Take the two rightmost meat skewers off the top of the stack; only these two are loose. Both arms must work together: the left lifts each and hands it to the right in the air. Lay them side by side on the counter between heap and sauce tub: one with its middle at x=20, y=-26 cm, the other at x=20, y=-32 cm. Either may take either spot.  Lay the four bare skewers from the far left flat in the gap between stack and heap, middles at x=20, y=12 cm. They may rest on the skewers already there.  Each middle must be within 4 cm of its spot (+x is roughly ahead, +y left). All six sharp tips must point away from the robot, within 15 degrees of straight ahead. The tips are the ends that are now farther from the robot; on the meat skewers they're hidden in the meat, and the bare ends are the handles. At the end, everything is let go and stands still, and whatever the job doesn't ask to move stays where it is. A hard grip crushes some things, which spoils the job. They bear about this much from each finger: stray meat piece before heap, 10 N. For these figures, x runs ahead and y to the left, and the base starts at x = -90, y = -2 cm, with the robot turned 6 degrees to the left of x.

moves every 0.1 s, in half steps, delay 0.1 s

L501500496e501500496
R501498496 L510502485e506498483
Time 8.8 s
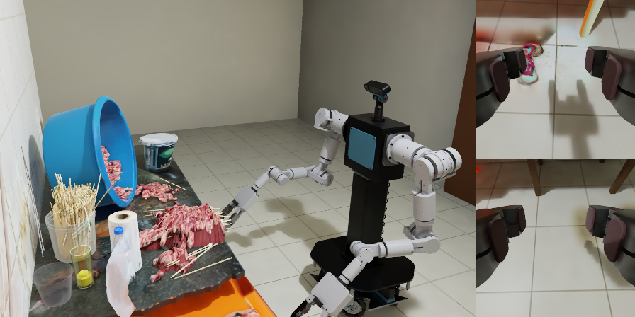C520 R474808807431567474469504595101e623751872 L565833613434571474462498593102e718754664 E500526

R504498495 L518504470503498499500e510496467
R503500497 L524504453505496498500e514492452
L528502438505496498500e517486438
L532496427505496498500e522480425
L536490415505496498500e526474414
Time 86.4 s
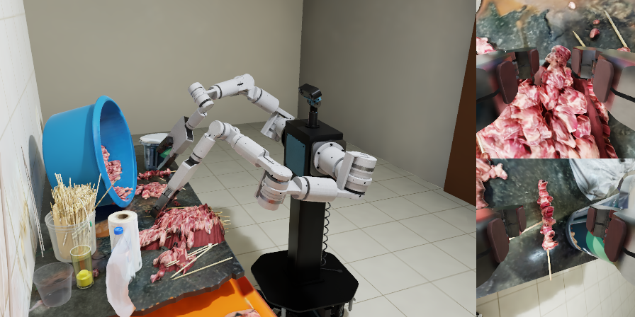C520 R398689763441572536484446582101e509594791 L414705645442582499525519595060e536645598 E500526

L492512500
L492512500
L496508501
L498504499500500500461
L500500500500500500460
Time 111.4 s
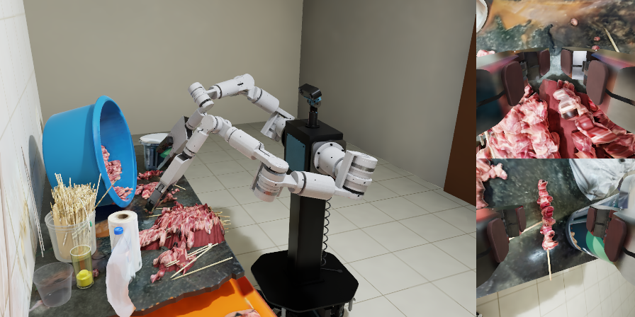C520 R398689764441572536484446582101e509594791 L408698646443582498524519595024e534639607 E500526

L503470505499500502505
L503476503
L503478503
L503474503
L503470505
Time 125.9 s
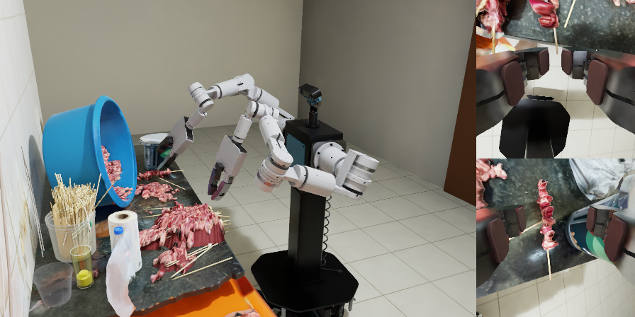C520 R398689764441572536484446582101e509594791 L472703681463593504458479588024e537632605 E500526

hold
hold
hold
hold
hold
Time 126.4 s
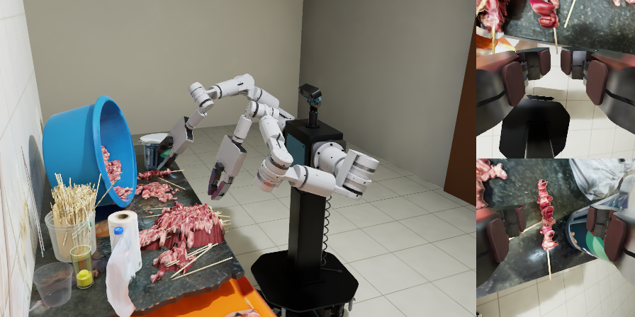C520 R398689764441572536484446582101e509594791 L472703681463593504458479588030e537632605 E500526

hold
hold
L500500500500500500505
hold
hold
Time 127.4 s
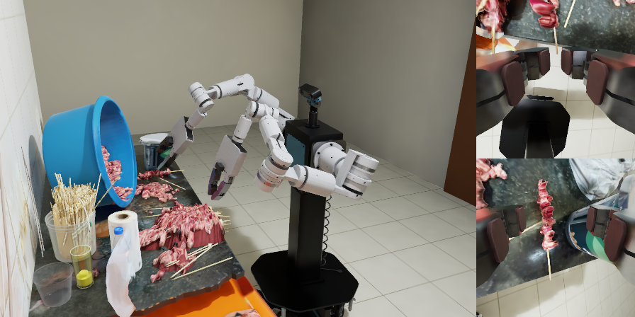C520 R398689764441572536484446582101e509594791 L472703681463593505458479588030e537632605 E500526

hold
hold
L500500500500500500505
hold
hold
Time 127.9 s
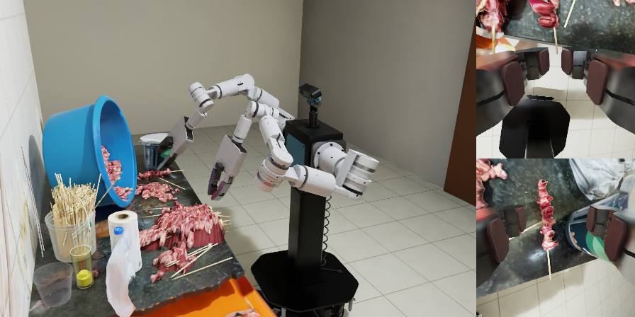C520 R398689764441572536484446582101e509594791 L472703681463593505458479588024e537632605 E500526

hold
hold
hold
hold
hold
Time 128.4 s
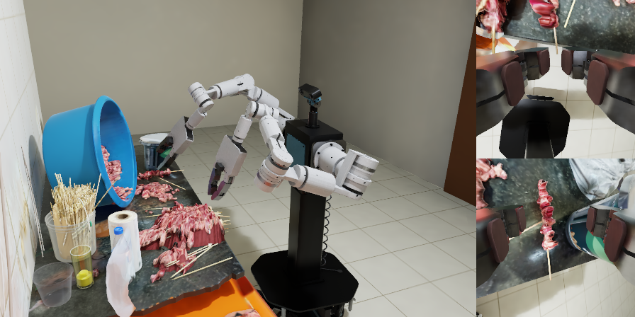C520 R398689764441572536484446582101e509594791 L472703681463593505458479588030e537632605 E500526

hold
hold
hold
hold
hold
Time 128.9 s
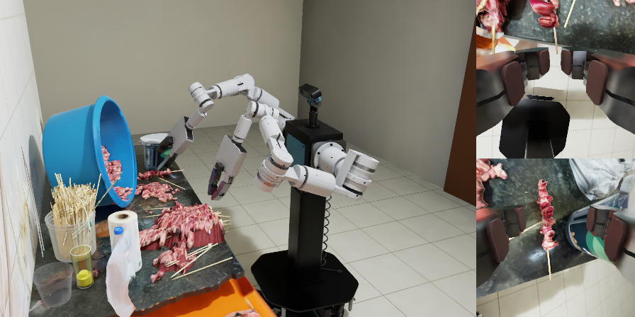C520 R398689764441572536484446582101e509594791 L472703681463593505458479588024e537632605 E500526

L500500500500500500505
hold
hold
hold
hold
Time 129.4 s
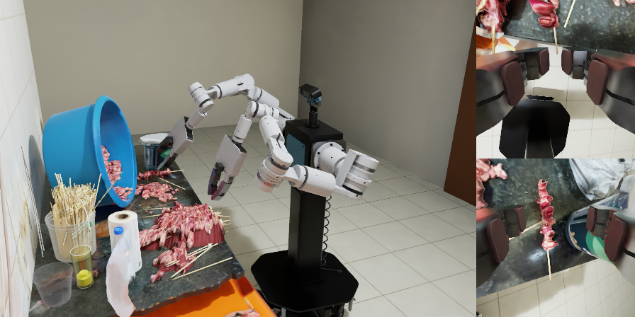C520 R398689764441572536484446582101e509594791 L472703681463593505458479588030e537632605 E500526

hold
hold
hold
hold
L498512501
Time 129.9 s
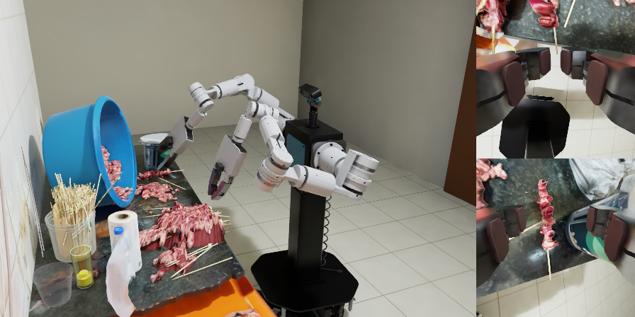C520 R398689764441572536484446582101e509594791 L472703681463593505458479588024e537632605 E500526

L493522502
L493526504
L493524504
L493524504
L495522503
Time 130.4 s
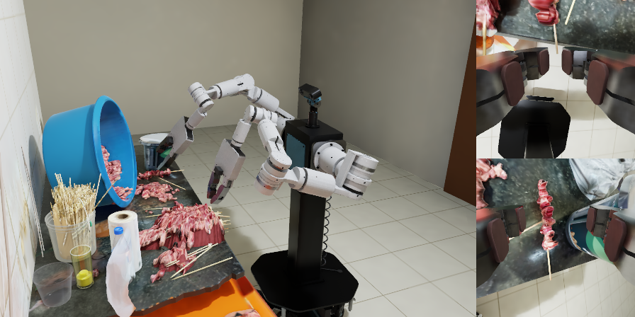C520 R398689764441572536484446582101e509594791 L470709682463593505458479589030e536635605 E500526

L495518503
L495516503
L495514503
L498510501
L498508499
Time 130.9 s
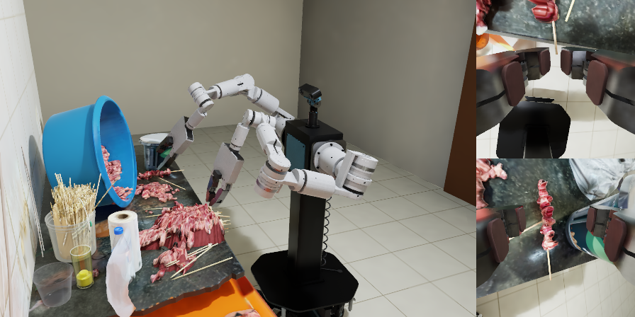C520 R398689764441572536484446582101e509594791 L469713683463593505458479589024e535637605 E500526

L498510499
L496510501
L496510501
L498508501
L498508499
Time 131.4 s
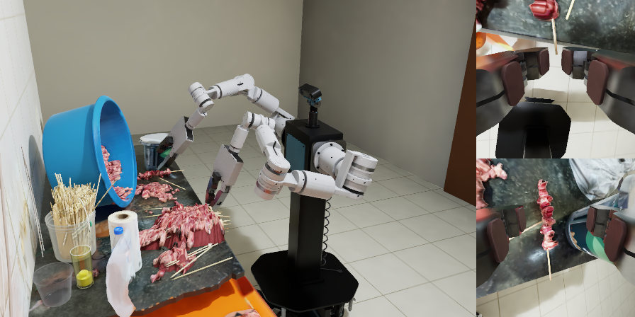C520 R398689764441572536484446582101e509594791 L468715683463593505458479589030e535638605 E500526

L496506499
L498506499
L498506499
L498504499
L498504501
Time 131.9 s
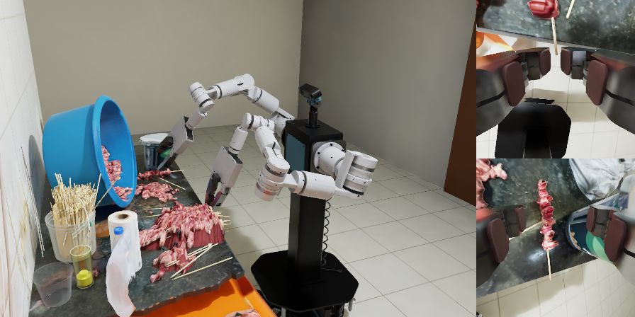C520 R398689764441572536484446582101e509594791 L468717683463593505458479589024e535639605 E500526

L498504501
hold
L498502499
L498504499
L500504500
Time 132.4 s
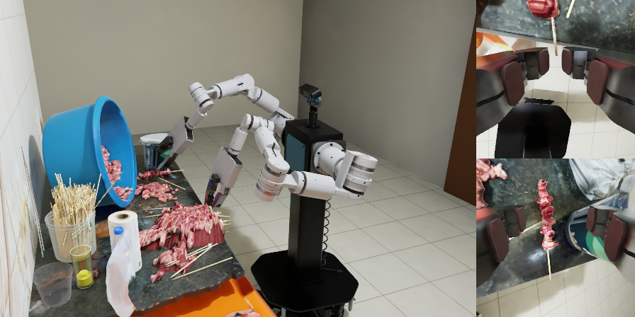C520 R398689764441572536484446582101e509594791 L467718683463593505458479589030e535640605 E500526

L498504499
L498504499
L498506499
L498504499
hold
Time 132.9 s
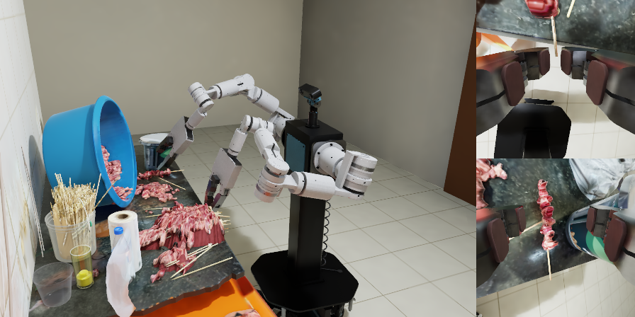C520 R398689764441572536484446582101e509594791 L467719683463593505458479589024e534641605 E500526

Le498510499
Le498510499
hold
hold
hold
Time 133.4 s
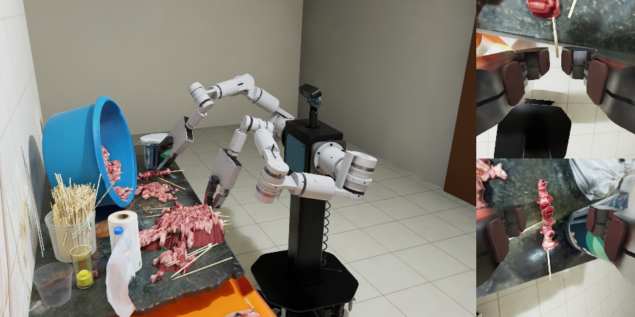C520 R398689764441572536484446582101e509594791 L467719683463593504458479589030e534642605 E500526

hold
hold
hold
hold
hold
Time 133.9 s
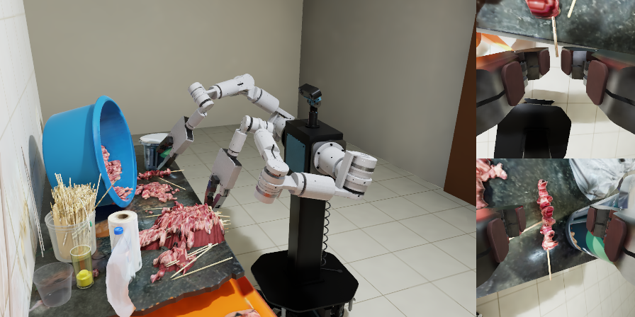C520 R398689764441572536484446582101e509594791 L467719683463593505458479589024e534642605 E500526

hold
hold
hold
hold
hold
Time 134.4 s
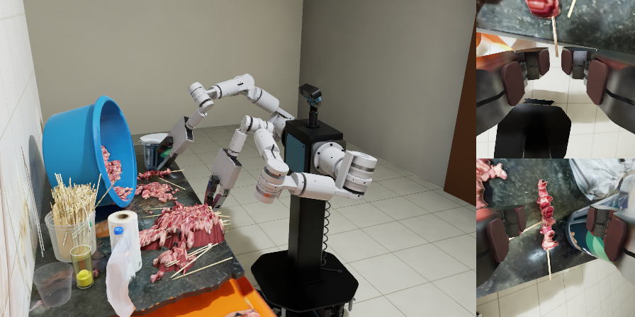C520 R398689764441572536484446582101e509594791 L467719683463593505458479589030e534642605 E500526

hold
hold
hold
hold
hold
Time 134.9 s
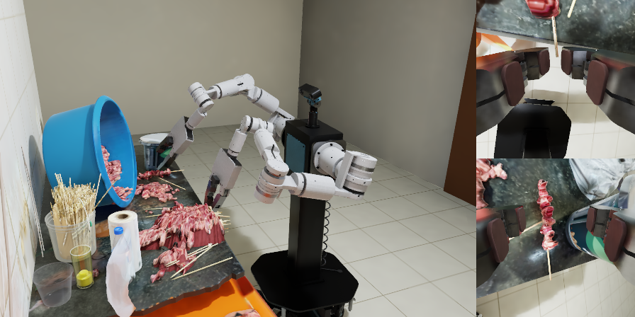C520 R398689764441572536484446582101e509594791 L467719683463593505458479589024e534642605 E500526

hold
hold
hold
hold
hold
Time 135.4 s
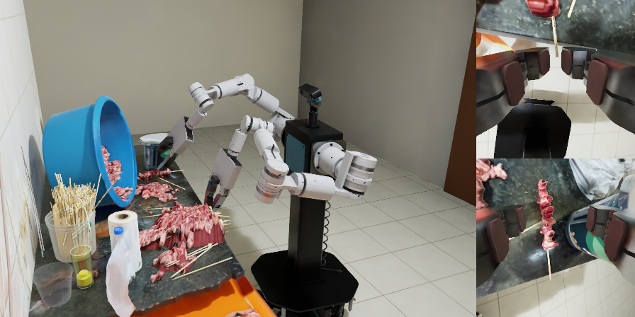C520 R398689764441572536484446582101e509594791 L467719683463593505458479589030e534642605 E500526

hold
hold
hold
hold
hold
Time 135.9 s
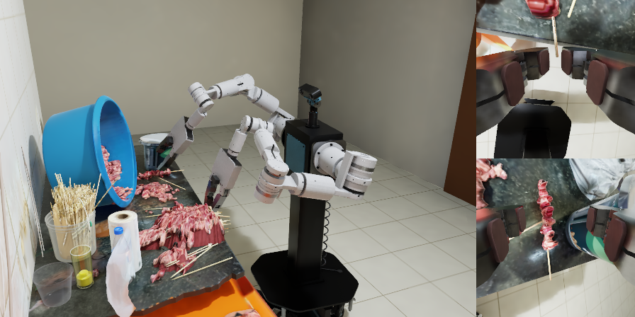C520 R398689764441572536484446582101e509594791 L467719683463593505458479589024e534642605 E500526

hold
hold
hold
hold
hold
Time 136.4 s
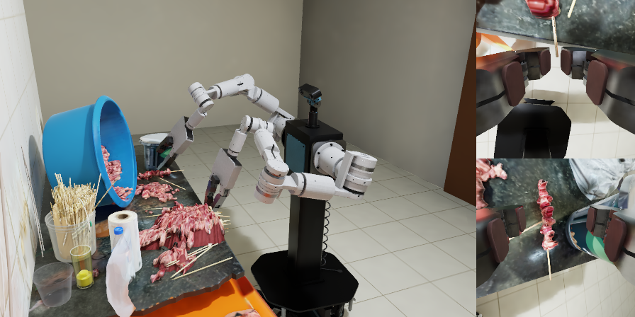C520 R398689764441572536484446582101e509594791 L467719683463593505458479589030e534642605 E500526

hold
hold
hold
hold
hold
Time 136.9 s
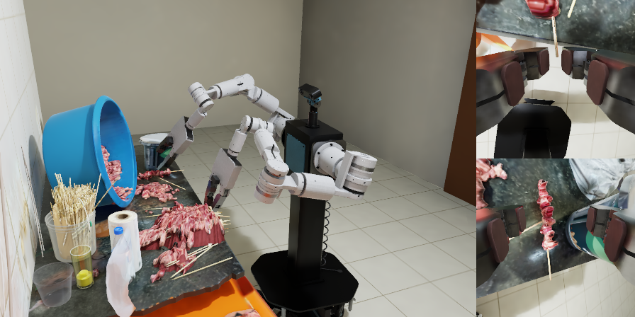C520 R398689764441572536484446582101e509594791 L467719683463593505458479589024e534642605 E500526

hold
hold
hold
hold
hold
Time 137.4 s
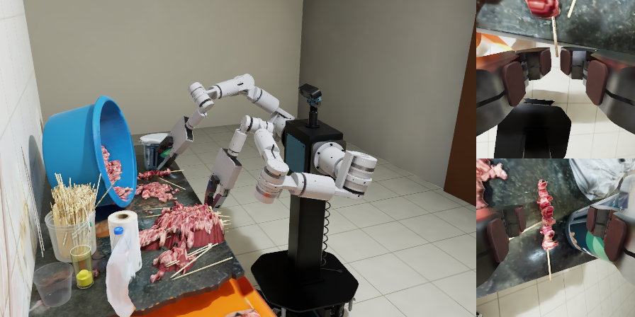C520 R398689764441572536484446582101e509594791 L467719683463593505458479589030e534642605 E500526

hold
hold
hold
hold
hold
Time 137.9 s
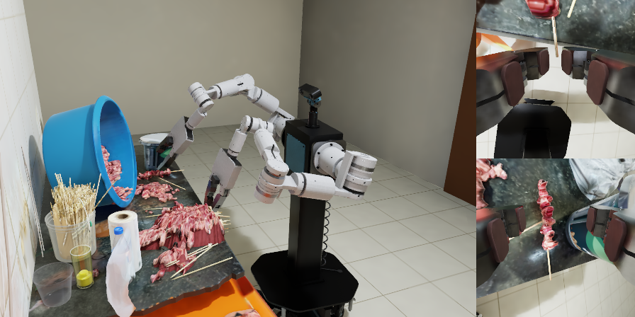C520 R398689764441572536484446582101e509594791 L467719683463593505458479589024e534642605 E500526

hold
hold
hold
hold
hold
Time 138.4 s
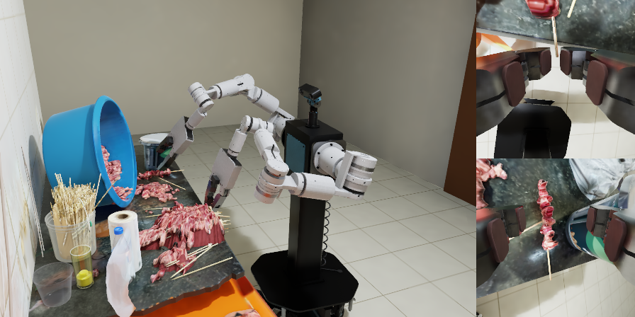C520 R398689764441572536484446582101e509594791 L467719683463593505458479589030e534642605 E500526

hold
hold
hold
hold
hold
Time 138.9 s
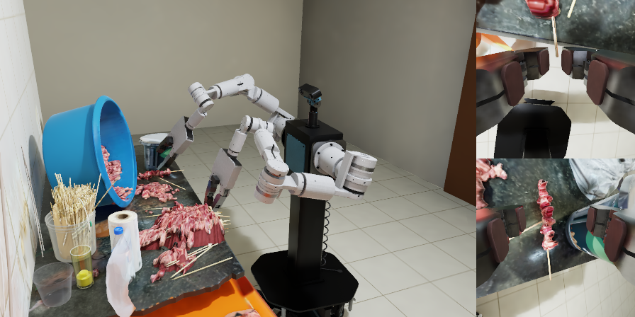C520 R398689764441572536484446582101e509594791 L467719683463593505458479589024e534642605 E500526

hold
hold
hold
hold
hold
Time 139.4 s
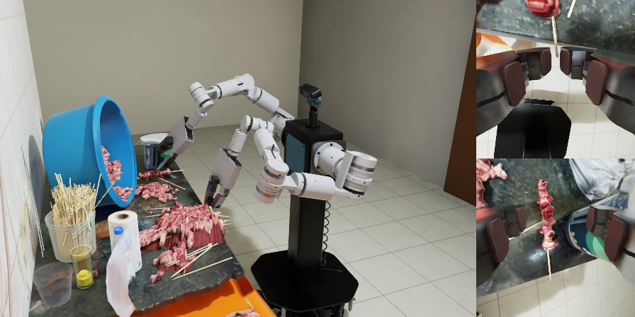C520 R398689764441572536484446582101e509594791 L467719683463593505458479589030e534642605 E500526

hold
hold
hold
hold
hold
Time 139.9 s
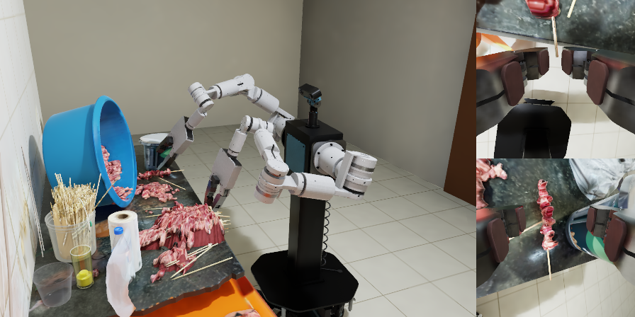C520 R398689764441572536484446582101e509594791 L467719683463593505458479589025e534642605 E500526

hold
hold
hold
hold
hold
